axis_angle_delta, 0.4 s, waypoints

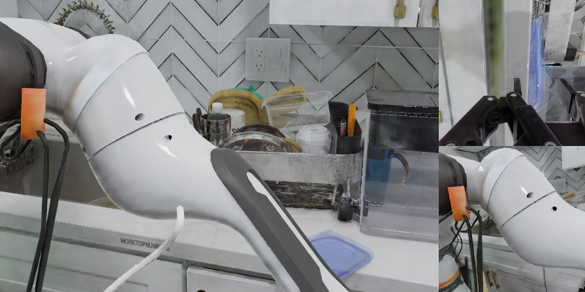R 553 -317 4, 76 65 0, 0 0 100, 44. Camera 76 -760 442, 53 79 -32, 83 -56 0

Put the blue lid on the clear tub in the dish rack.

position: -0.1 -0.1 0.1; rotation: 0.79 -0.31 0.52 0.1; gripper: 3.9
